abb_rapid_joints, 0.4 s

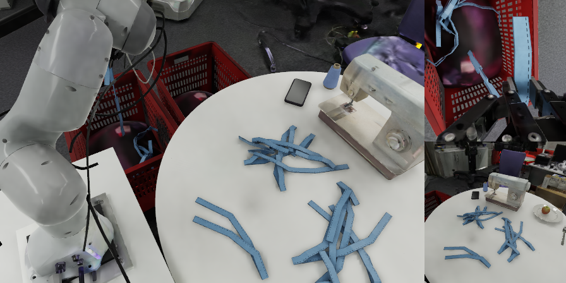R joints 21 45 47 -97 -14 125 -12, 255 600 156, -35 9 -93, -92 15 36, 20. Camera 144 -432 843, 31 55 -77, 87 -49 0
MoveAbsJ [21.0,45.1,47.3,-97.4,-14.5,124.6,-11.8], vmax, fine, tool0;
g_MoveTo 19.9;

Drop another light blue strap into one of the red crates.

MoveAbsJ [24.1,47.7,45.6,-95.3,-16.5,126.1,-10.6], vmax, fine, tool0;
g_MoveTo 50.4;
